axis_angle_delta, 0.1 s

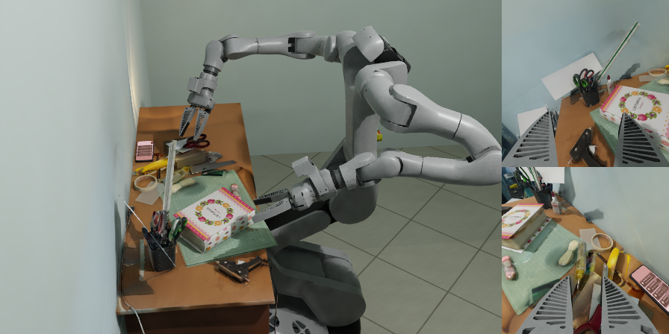R 546 -315 128, 37 56 -74, 82 -57 -1, 53. L 355 247 197, 92 -3 -39, -14 -95 -28, 119. Camera 510 1569 1261, -9 -82 -56, -99 10 0

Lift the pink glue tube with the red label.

right position: -1.4 1.9 2.1; rotation: 0.06 -0.09 0.99 9.5; gripper: 5.4
